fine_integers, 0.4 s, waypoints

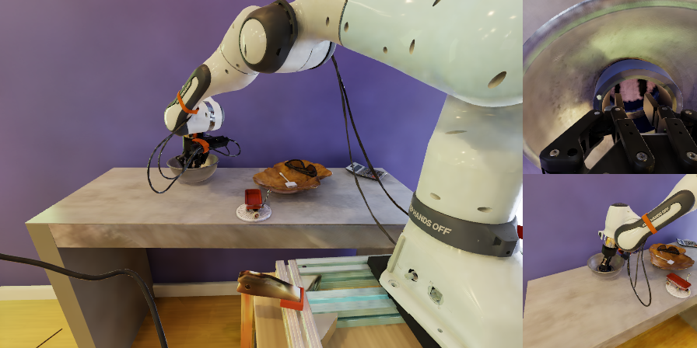R 650 502 22, 19 14 -97, -68 74 -2, 30. Camera -288 311 387, 92 -8 -37, -9 -100 0
64986,50200,2217,-10591,27139,945,2990

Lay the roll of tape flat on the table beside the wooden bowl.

64936,50265,2219,-10595,27139,953,8660
